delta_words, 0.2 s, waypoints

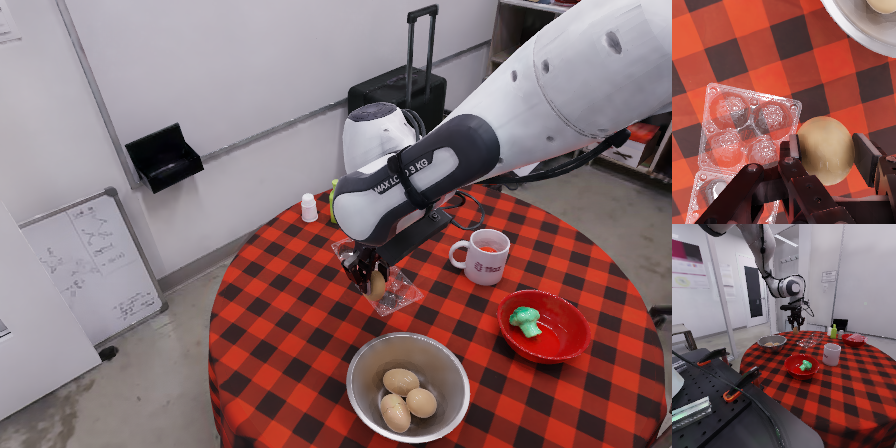R 46 624 590, 2 100 -1, -75 1 -66, 44. Camera 750, -3 63 77, 100 4 0

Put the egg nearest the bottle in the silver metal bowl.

R right 10 up 11 near 48 tipaway 1 cw 3 tipleft 1 close 40
